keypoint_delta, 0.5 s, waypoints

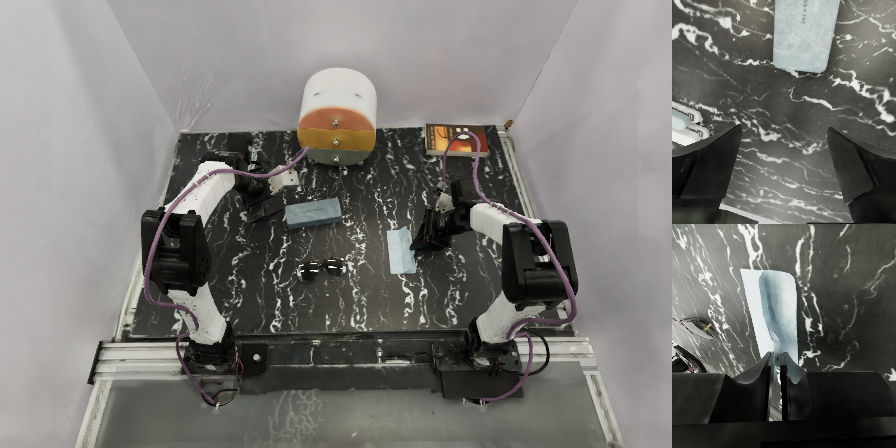R 198 908 467, -54 81 24, 82 57 -6, 8. L -217 844 568, 38 89 25, 25 16 -96, 89. Camera 948, -2 86 51, 100 2 0

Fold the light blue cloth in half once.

R528519500480480500462475503 L500500500
